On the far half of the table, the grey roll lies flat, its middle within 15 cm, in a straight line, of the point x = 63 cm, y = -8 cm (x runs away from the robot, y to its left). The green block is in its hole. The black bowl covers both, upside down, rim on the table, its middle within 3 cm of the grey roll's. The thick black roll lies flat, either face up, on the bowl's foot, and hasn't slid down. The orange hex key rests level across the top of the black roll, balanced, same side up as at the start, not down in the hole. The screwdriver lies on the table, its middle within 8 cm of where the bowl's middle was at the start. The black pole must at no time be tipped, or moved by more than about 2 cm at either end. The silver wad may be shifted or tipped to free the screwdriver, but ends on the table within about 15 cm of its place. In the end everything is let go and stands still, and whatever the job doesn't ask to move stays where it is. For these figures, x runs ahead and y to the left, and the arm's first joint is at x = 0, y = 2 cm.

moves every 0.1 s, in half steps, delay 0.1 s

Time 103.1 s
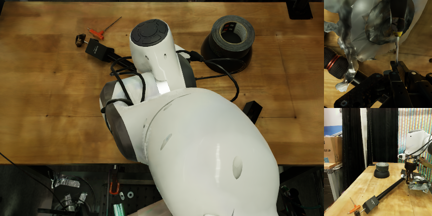C566 R504688337512599502401512493004e510560236

R495466493
R495478493
R495484493
R495484493
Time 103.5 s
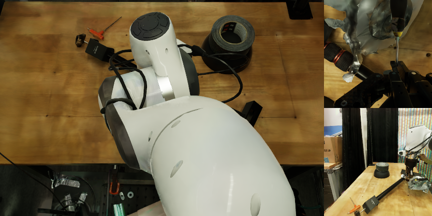C566 R504686337512599503401512493004e512561232

R493484494
R493486496
R494492499
R494498499
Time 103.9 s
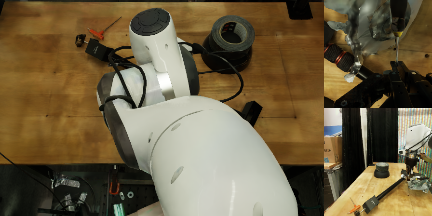C566 R504684336511599501401511493004e512562231

R496500499
R496502499
hold
hold
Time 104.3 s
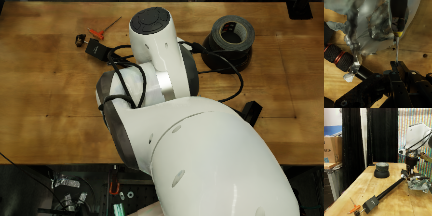C566 R503683336511599501401511493004e512562230

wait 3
R470502518502502500495
R438502534
R398502556506502499495
R372506573509502498495
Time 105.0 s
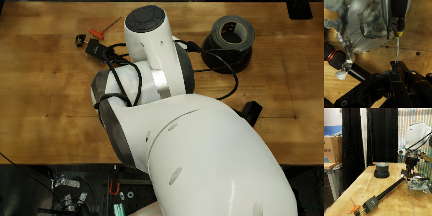C566 R498683337509600501401509493004e512561232

R359512584509502496495
R356516590509504496495
R357520594509504496495
R358522596509504496495
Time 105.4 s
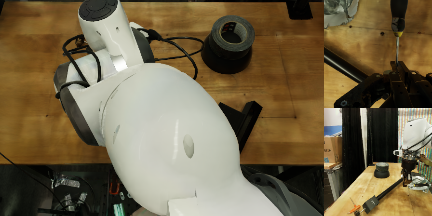C566 R474681347509599506401509492004e505559245

R358522598509504498495
R356524598509506498495
R356534598509506498495
R357546596509504498495
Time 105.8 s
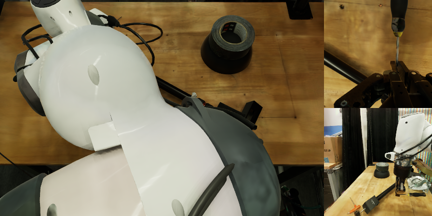C566 R452681358509599509401510493004e494559258

R389574580509504498495
R421596565507504497495
R460602544504504499495
R483594531
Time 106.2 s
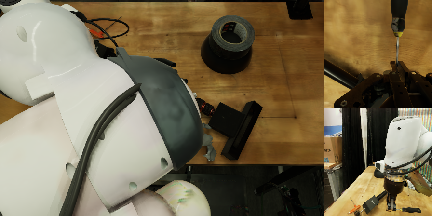C566 R439688365510599511401511493004e483561269

R493576523
R496558520
R497540516503504503495
R497526516503504503495
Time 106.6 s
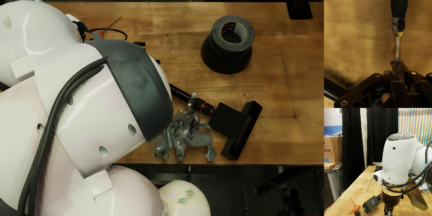C566 R437698367511599511401512493004e477564275

R497518514503504503495
R497516514503504503495
R499516512503504503517
R500516510504504501517
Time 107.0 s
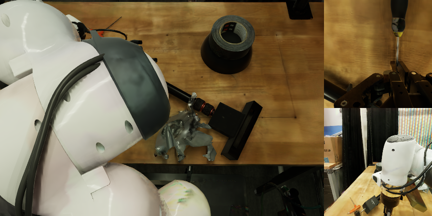C566 R437698367510599511401511493004e476565276

R500516508504502501517
R501514506502502500508
R502494502
R502476500
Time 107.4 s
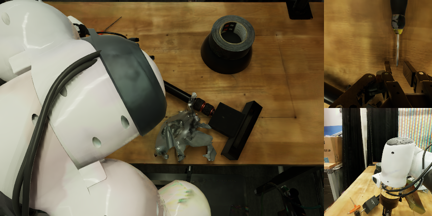C566 R437700369510599512401510495021e476565277

R503442507500504500500
R506416510500508502500
R524406532495526503500
R538406553492540507500
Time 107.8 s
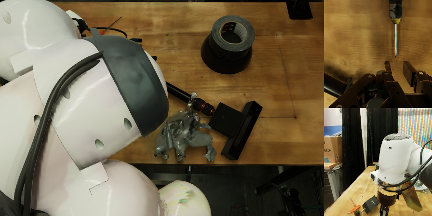C566 R436696372509599513400509498021e477565277

R551428578490552508500
R559454595488556510500
R559478607488558508500
R555496616486558507500
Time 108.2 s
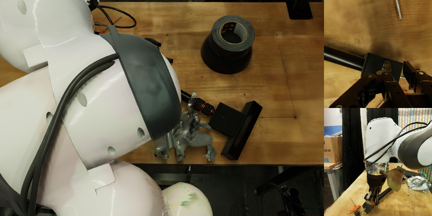C566 R444685384506599510403503524021e479565279

R550508621486558507500
R547512625486558507500
R538514608488550508500
R530514590489542506500
